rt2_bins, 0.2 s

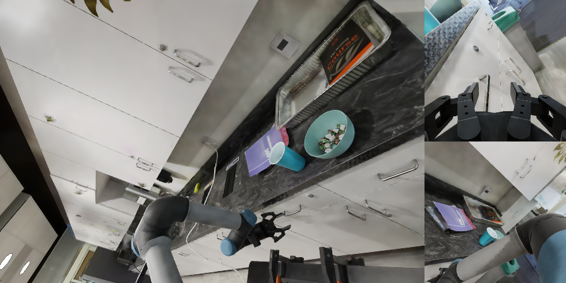R 398 242 93, 33 -89 -33, -77 -5 -63, 46. Camera 57 -530 733, 59 78 -21, 23 -41 -88

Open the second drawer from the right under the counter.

0 132 127 123 128 128 128 118
